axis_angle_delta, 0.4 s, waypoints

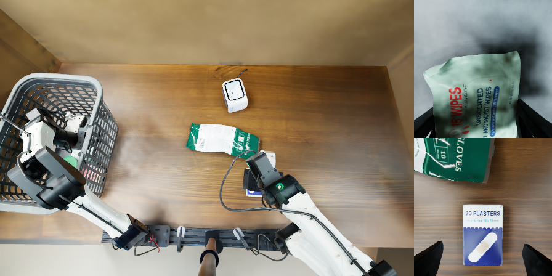R 206 -165 94, 34 -2 -94, -5 -100 0, 89. L 336 520 45, 19 -8 -98, -3 -100 7, 67. Camera 55 7 898, 35 2 -94, 3 -100 -1

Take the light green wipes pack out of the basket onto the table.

right rotation: -0.27 0.61 -0.75 0.5; gripper: 8.9
left position: 1.9 0.5 9.2; rotation: 0.64 -0.77 -0.08 5.9; gripper: 6.2
